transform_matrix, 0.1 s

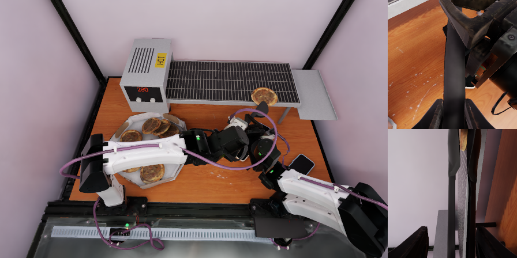R 288 -181 208, 99 13 -3, -3 4 -100, 40. L 190 -114 226, 59 -44 -68, -60 -80 -1, 17. Camera -147 1 851, 52 2 -85, 2 -100 -2
right matrix: 0.131 -0.032 0.991 0.288 -0.990 0.038 0.132 -0.181 -0.042 -0.999 -0.027 0.208; gripper: 0.040
left matrix: 0.539 -0.603 0.588 0.190 -0.414 -0.798 -0.438 -0.114 0.733 -0.008 -0.680 0.226; gripper: 0.017

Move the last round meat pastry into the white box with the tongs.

right matrix: 0.132 -0.041 0.990 0.288 -0.990 0.038 0.133 -0.181 -0.043 -0.998 -0.035 0.207; gripper: 0.029
left gripper: 0.012
